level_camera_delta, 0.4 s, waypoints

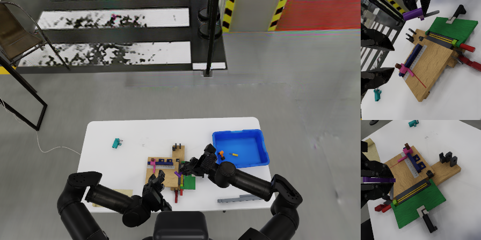R -14 1176 342, -47 88 9, 71 44 -55, 10. L -149 1155 319, -2 75 66, -85 33 -40, 36. Camera 1339, -2 87 49, 100 2 0

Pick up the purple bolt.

R500500500500500500490 L589463461494515447501
